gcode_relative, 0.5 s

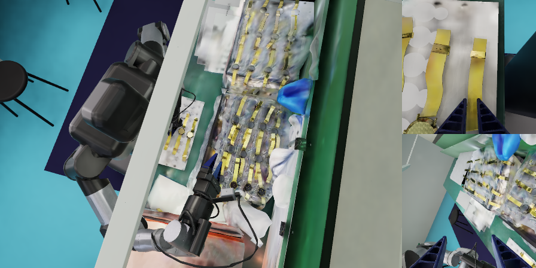R 392 19 508, -3 96 -27, 51 -22 -83, 52. L 91 89 28, 21 -63 -75, -95 -32 0, 14. Camera 393 -116 1391, -11 21 -97, 88 48 0

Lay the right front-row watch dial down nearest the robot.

T1 G91 G1 X0.0 Y0.0 Z0.0 A0.0 B0.0 C0.0 S52.8
T2 G91 G1 X0.2 Y0.3 Z-7.8 A0.1 B0.0 C0.0 S25.8
